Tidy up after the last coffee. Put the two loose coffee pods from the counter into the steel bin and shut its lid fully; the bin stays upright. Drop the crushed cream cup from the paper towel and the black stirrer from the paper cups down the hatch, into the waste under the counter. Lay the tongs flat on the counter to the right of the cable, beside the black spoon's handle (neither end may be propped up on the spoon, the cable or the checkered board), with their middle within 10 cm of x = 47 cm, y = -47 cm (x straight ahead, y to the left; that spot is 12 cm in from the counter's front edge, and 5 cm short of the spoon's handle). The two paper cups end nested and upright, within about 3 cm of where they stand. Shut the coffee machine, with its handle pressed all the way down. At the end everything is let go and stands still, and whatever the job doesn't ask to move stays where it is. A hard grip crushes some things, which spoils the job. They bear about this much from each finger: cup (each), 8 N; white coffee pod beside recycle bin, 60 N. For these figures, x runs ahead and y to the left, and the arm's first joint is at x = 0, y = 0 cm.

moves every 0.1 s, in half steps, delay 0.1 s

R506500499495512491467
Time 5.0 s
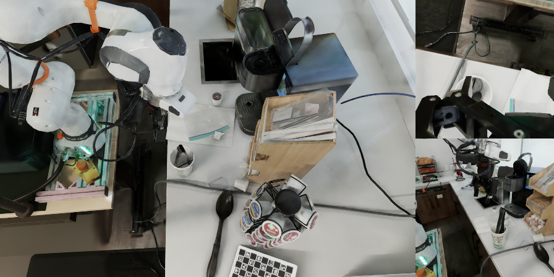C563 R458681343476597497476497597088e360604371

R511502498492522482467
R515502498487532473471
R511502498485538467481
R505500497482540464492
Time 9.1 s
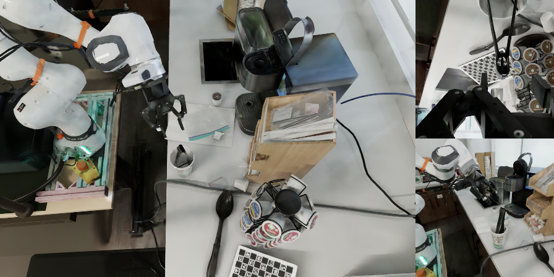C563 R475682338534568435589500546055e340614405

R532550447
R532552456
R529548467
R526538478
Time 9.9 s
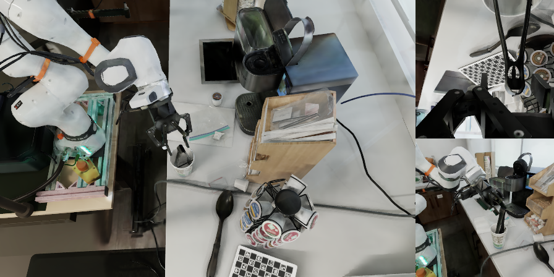C563 R478691328533569435589500546055e351610404

R516500500
R516500500503500501460
R515500498503500501460
R513500499503500501460
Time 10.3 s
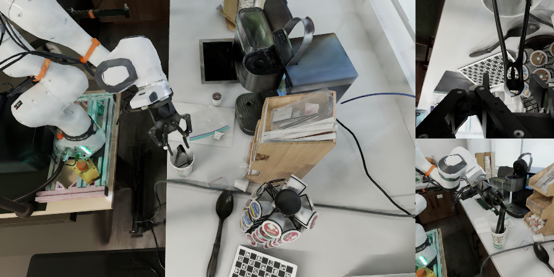C563 R479692328533569435589500546046e352610404

R511500498503500501460
R505500497501500502470
R501500497500502500479
R498500497500502500479
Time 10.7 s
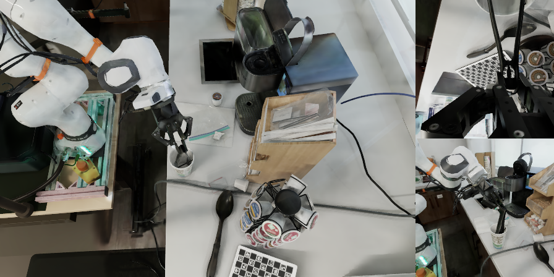C563 R481692328533570436589499546021e354609403

R496498498498502501479
R496498500
R496498500
R496498500
R496498500
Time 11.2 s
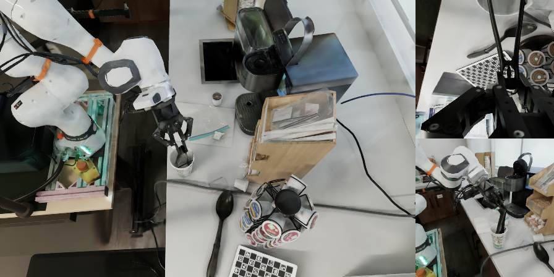C563 R481692328533570436589499545021e354609402

R497472502
R497446502
R498422504
R498408508
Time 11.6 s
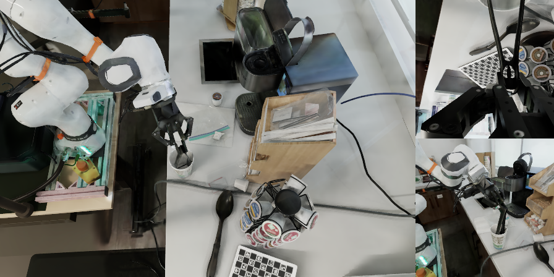C563 R481688327532569435590500544021e353609402

R494404510
R493406511505494501490
R491410512505494501490
R493412511505494501490
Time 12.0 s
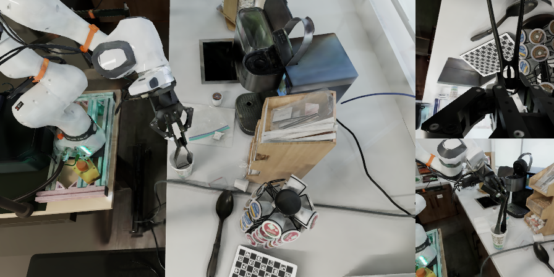C563 R481674327532567433590500543021e349610402

R493418511505494501490
R494424513506494503490
R495450512506494503490
R495476512506494503490
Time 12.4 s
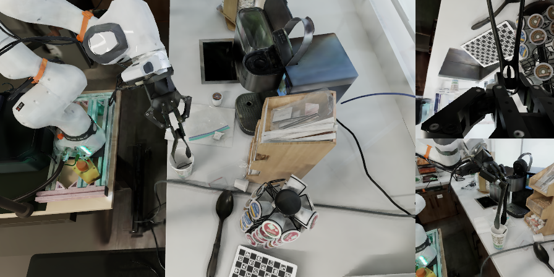C563 R481661327532567433590500543021e345611402

R495496512506494503490
R495506512509494504490
R495508512509494504490
R496506514508494502490
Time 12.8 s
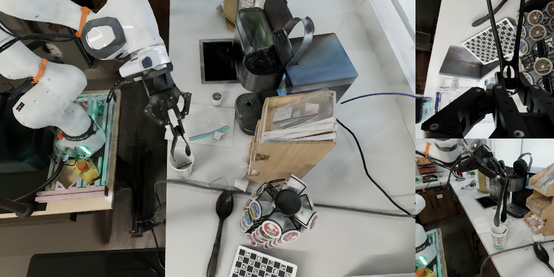C563 R481658327532567433590500543021e345611402

R499504510505494501490
R497502506
R498502504
hold
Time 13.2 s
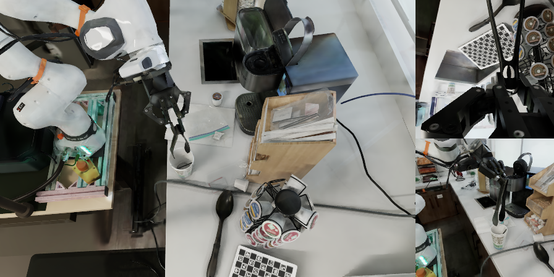C563 R481659328533569436589499545021e344611401

hold
hold
R497502499
R497502499
R497502499
R497502499
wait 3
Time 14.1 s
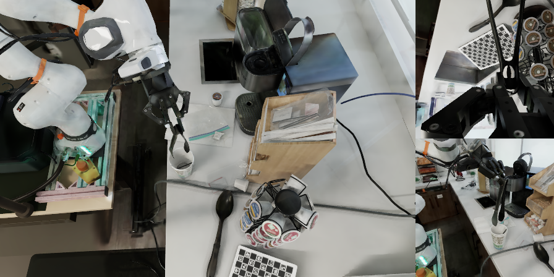C563 R480659328533569436589499546021e344611401

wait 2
R507504473508504502490
R515506445517508502490
R520510419525510504490
R531512401528510505490
R538514395529512506490
